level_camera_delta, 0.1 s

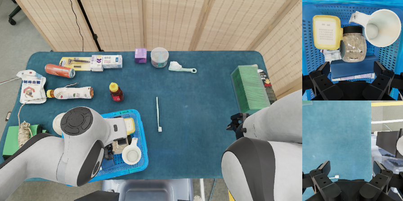R 252 531 72, 0 100 -1, -6 -1 -100, 85. L -164 683 101, 0 100 1, 24 1 -97, 85. Camera 831, 0 93 38, 100 0 0

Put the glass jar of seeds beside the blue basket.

L503506497499499499500
